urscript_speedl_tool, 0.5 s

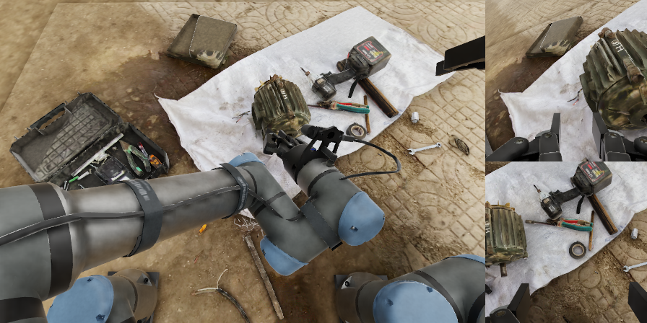R 363 307 306, -1 86 50, 100 2 -1, 88. L 75 530 320, -34 47 82, 89 44 12, 31. Camera 746, -1 91 42, 100 1 0

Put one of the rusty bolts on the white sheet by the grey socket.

speedl(in_tool([0.000, 0.000, 0.000, 0.00, 0.00, 0.00]), a=5) # right
rq_move(0) # right
speedl(in_tool([0.016, 0.133, 0.072, 0.13, 0.12, 0.05]), a=5) # left
rq_move(192) # left
